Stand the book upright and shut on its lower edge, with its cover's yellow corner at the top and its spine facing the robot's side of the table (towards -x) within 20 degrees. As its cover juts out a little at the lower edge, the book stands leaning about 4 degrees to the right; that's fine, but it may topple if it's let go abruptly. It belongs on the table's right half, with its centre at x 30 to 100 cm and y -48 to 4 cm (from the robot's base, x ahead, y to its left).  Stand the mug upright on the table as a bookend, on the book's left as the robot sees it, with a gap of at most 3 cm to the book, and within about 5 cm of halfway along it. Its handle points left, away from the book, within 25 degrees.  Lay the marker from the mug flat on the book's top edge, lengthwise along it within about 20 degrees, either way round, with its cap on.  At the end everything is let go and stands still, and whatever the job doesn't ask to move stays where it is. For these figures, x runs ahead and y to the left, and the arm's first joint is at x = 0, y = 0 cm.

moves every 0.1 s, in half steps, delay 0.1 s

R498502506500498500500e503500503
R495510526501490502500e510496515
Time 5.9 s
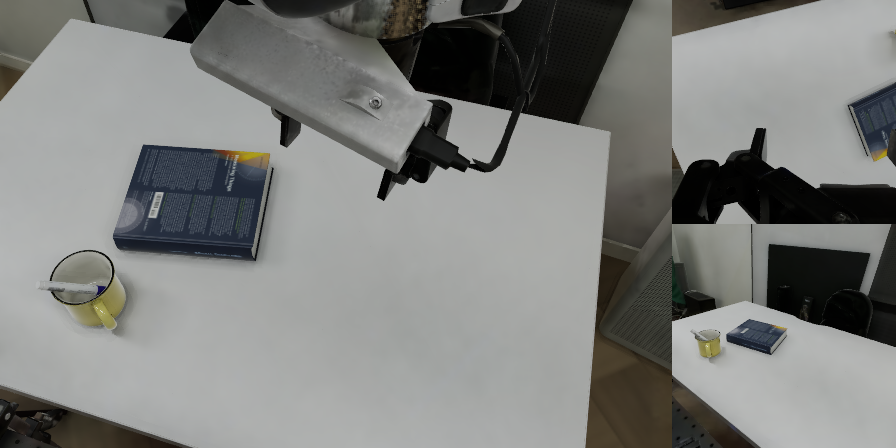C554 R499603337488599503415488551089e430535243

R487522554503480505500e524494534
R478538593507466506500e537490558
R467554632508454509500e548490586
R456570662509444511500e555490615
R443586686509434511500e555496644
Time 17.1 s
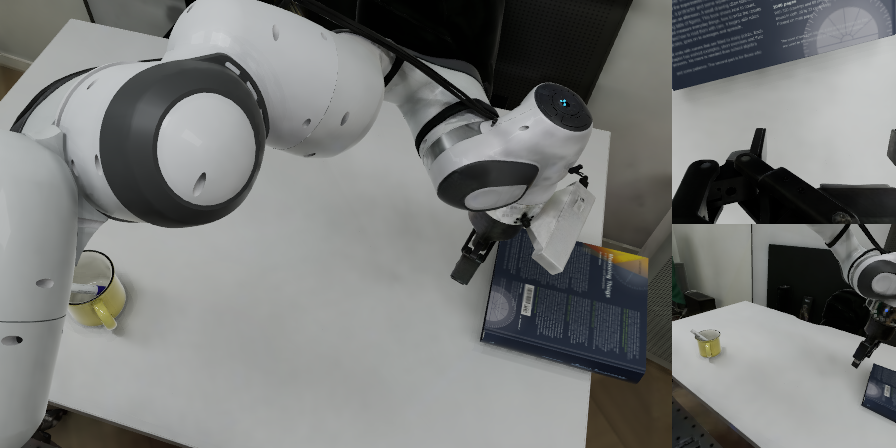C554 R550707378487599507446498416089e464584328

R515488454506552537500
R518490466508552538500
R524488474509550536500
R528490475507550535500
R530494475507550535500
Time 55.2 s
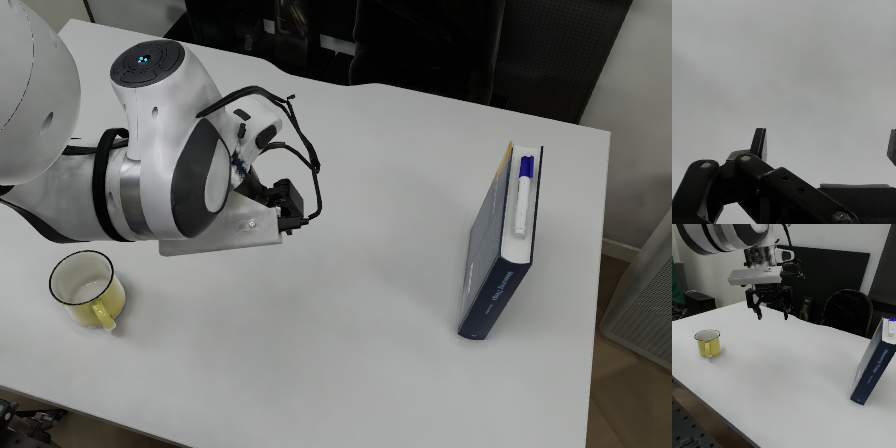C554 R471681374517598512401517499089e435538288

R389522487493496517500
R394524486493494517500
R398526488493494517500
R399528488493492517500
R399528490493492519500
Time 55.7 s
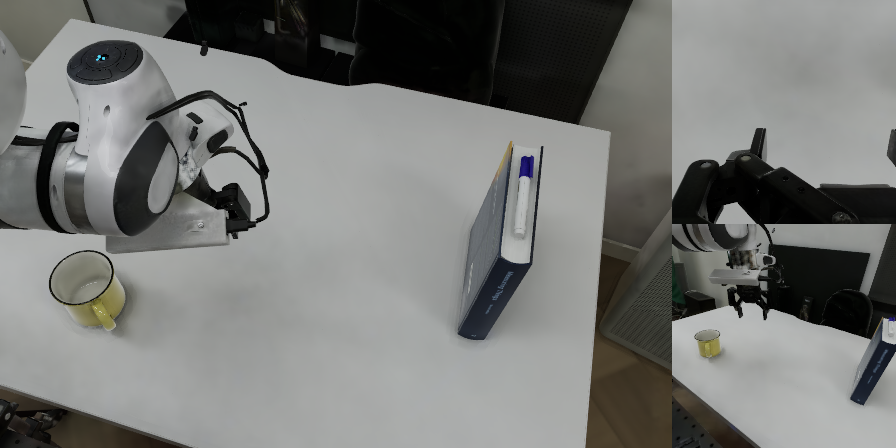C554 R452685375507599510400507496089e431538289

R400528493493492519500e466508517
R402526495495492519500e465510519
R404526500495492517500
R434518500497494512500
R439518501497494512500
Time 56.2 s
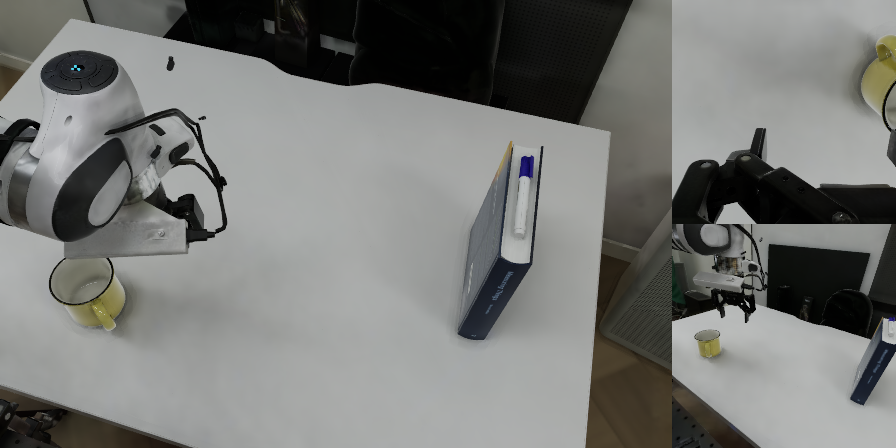C554 R434689374495600508400495492089e426540292

R444516501497494512500
R444516501496494513500
R459512499495496509500
R467510499495496509500
R473510499498498508500
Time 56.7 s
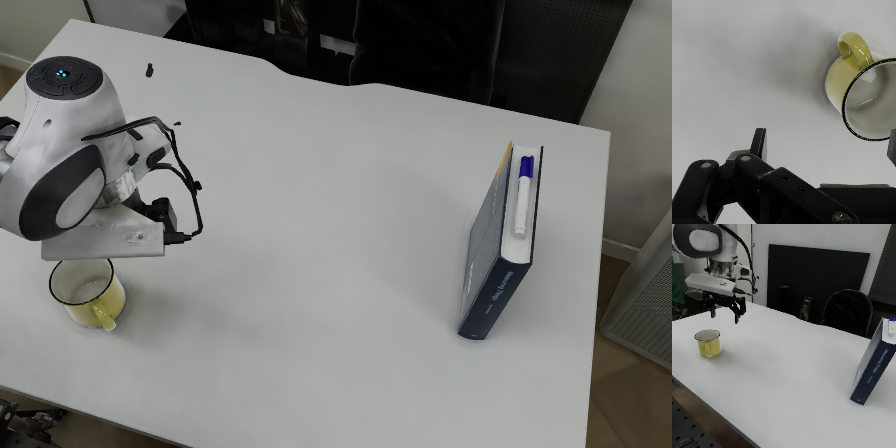C554 R424692375488599507401489489089e423541295

R473508499498498508500
R476508497498498508500
R476508497496498505500
R478506498496498505500
R478506498498498506500
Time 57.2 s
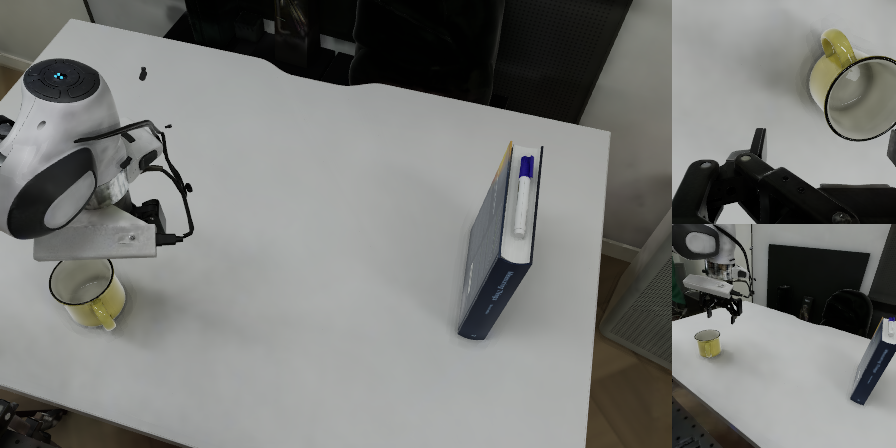C554 R419693376485599506402486487089e422542296

R480506496498498506500
R487506496
R493504496
R497502495
R499502496
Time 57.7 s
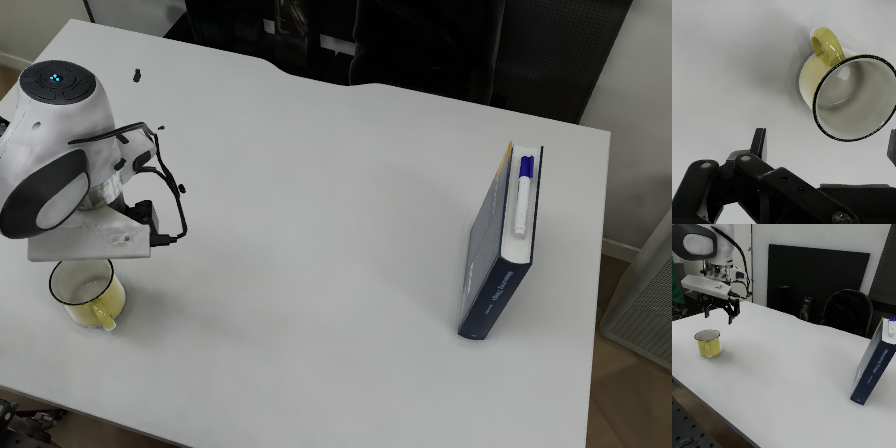C554 R417694376483598506402484486089e421543297

R499502496
R497502495
R499500496
hold
hold
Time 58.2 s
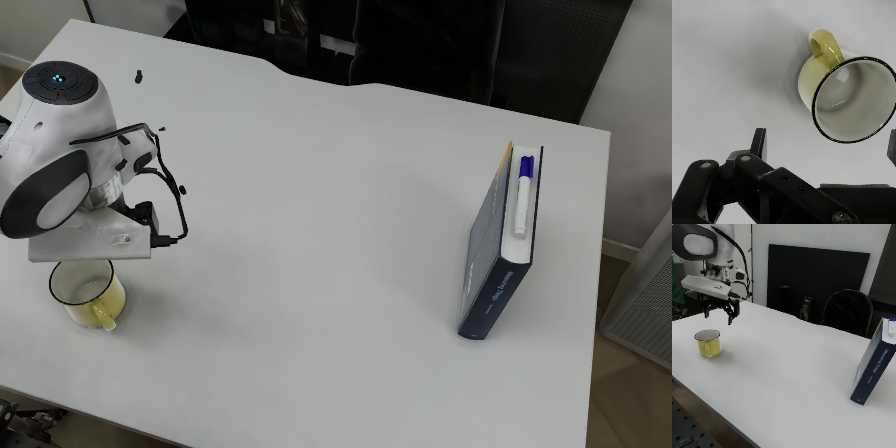C554 R416694375482598506402483486089e421543297

hold
hold
R494526500499504502500
R489552501500506500500
R487578502500508500500
R490596507501510496500
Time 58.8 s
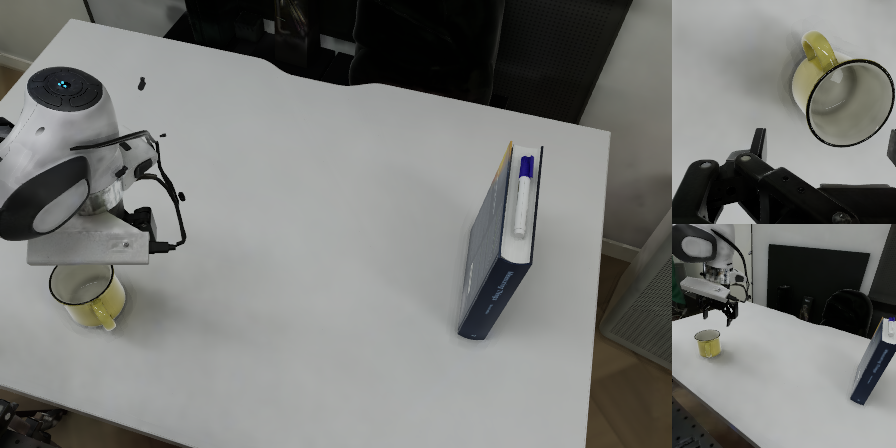C554 R415697375480598505403480488089e420544300

R493604510502510494500
R494606513502510492500
R500588515502508492500
R501570517502504492500
R508542517504502495460
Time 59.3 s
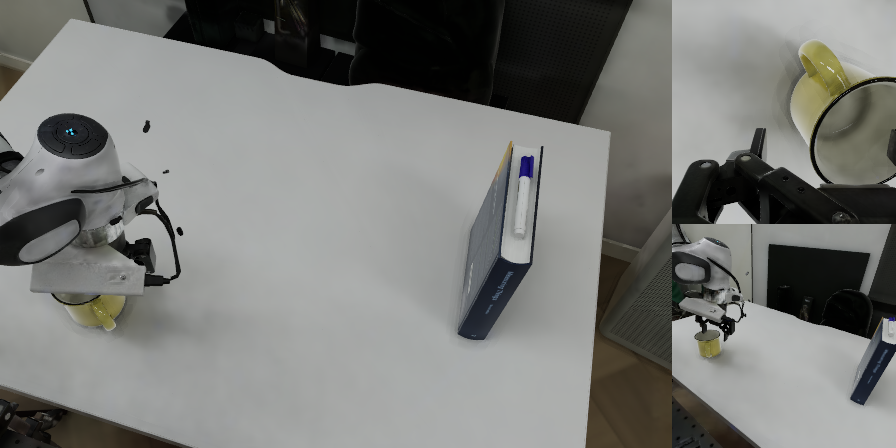C554 R411713374480598505402480494089e417553311

R510520515504502495460
R513506512504502495460
R514500510504500495460
R510498507504500495460
R511500505504500495460
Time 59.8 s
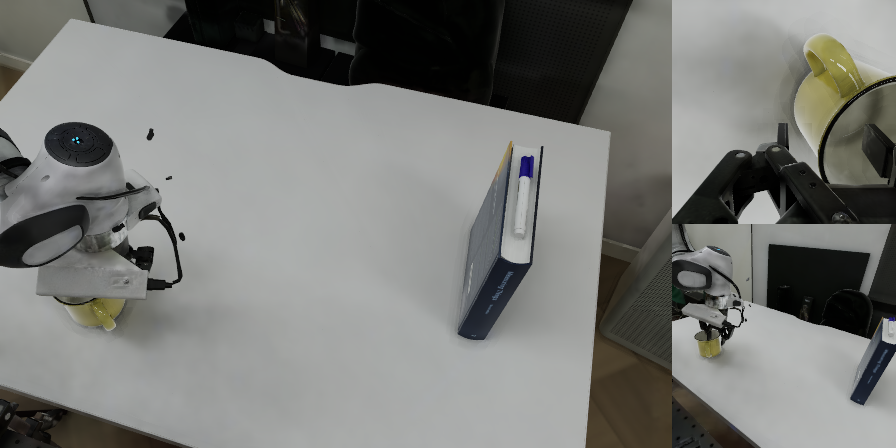C554 R411717376480598505402480495054e416557315

R512500503504500495460
R508500500504500495460
R505502497501500496469
R502502494501500498478
R500502494498500499487
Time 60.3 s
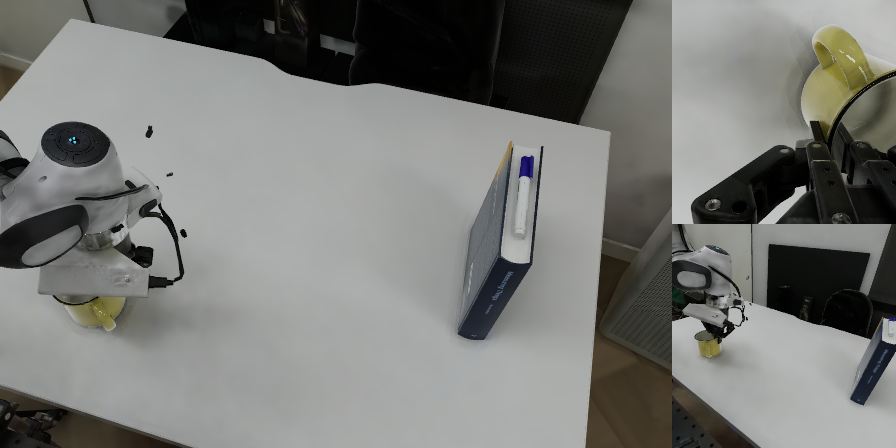C554 R412717377482598507402482494011e416557316

R500500494498500499491
R500500494498500499491
R500500494498500499491
R500500494
R500500494
R500500494
R500500494
R500474494
R500450494
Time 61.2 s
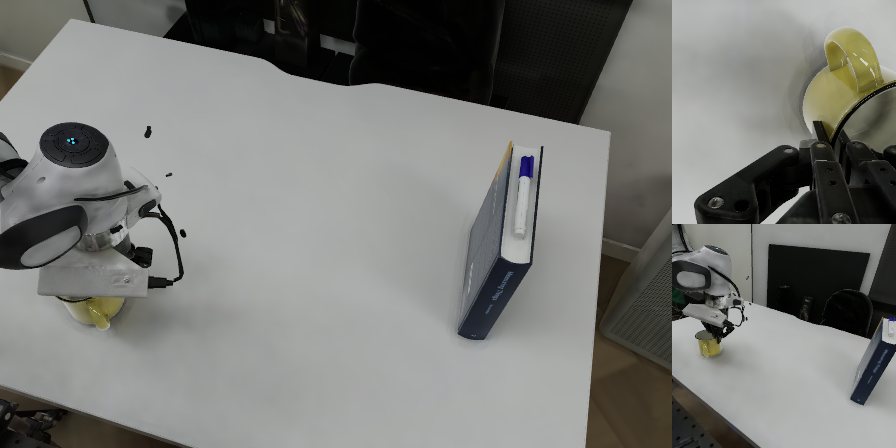C554 R412717377482598507402483494009e416557315

R507432496499506502491
R512418501501512504491
R529422508502526507491
R547434511504538507491
R561450511504546507491
